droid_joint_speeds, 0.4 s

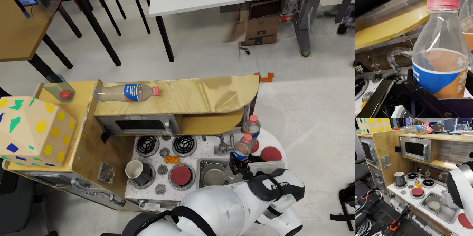R joints -13 52 -23 -105 118 109 58, 669 -230 201, 84 43 -35, 27 -87 -41, 65. Camera 308 -202 1141, 47 22 -85, 11 -97 -19

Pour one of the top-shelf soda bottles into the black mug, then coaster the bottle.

[-0.20, 0.32, 0.02, 0.53, 0.33, 0.07, -0.42, 0.71]
